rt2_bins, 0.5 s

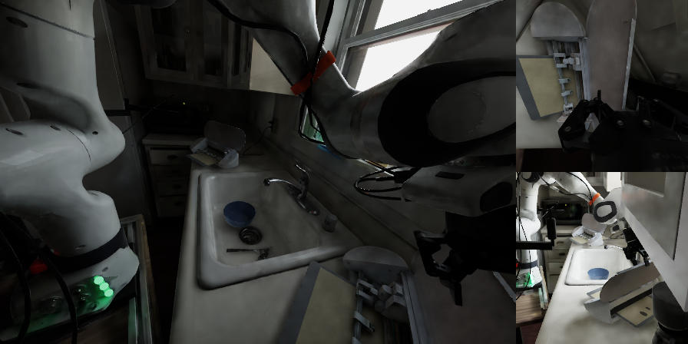R 469 -519 225, 16 -42 -90, 32 -84 44, 64. Camera 120 -421 441, 56 71 -42, 81 -58 11

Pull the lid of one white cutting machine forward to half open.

0 122 143 130 138 133 129 108
